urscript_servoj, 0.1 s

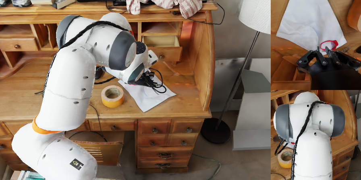R joints -26 34 9 -121 9 178 -22, 639 -200 60, 40 -4 -92, 12 99 1, 29. Camera -277 -248 957, 68 6 -73, 9 -100 0
servoj([-0.4544, 0.5931, 0.1559, -2.1048, 0.1597, 3.1132, -0.3858])
rq_move(167)

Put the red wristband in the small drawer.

servoj([-0.4388, 0.7146, 0.1461, -2.0137, 0.1553, 3.1500, -0.3863])
rq_move(166)
